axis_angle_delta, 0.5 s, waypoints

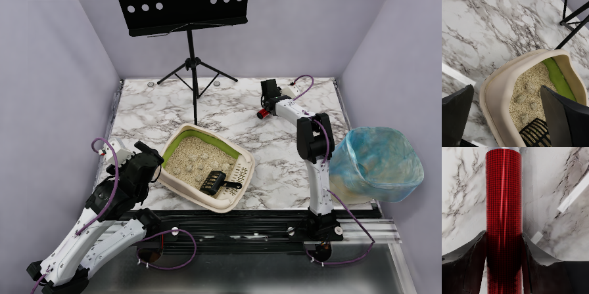R 577 -213 33, 66 -41 -64, -71 -63 -33, 40. L 190 296 239, 86 29 -42, 47 -77 43, 84. Camera -161 42 950, 48 0 -88, 0 -100 0

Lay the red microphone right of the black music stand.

right position: 1.3 -1.0 0.4; rotation: -0.18 -0.70 -0.69 4.9; gripper: 0.0
left position: 0.0 0.0 0.0
